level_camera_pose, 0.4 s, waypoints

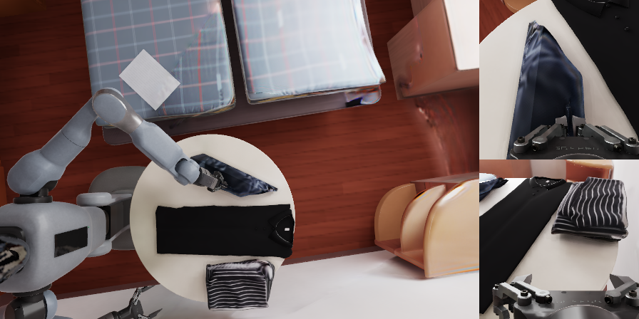R -375 1265 -530, 76 59 26, 31 1 -95, 103. L -83 1327 -47, 46 86 -21, -40 -1 -92, 9. Camera 1389, -2 100 6, 100 2 0
R406816117576559526531501405103 L479832238546586479460499408009

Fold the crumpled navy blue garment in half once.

L479836237547586480460501409000
